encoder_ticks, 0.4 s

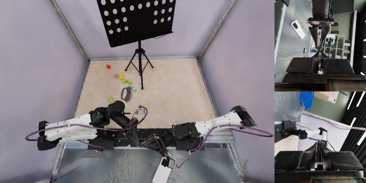R joints 101 45 19 23 -18 -108, -79 11 253, -48 87 -5, -27 -10 96, 13. L joints -70 48 39 -16 53 -63, -63 41 266, -56 -79 -25, -24 -13 96, 3. Camera -111 19 860, 48 3 -87, 0 -100 -4
3197,2560,2259,2305,1847,815,13,1252,2595,2497,1868,2650,1329,3

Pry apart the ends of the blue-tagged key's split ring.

3207,2558,2259,2314,1875,827,12,1252,2595,2497,1868,2650,1329,0
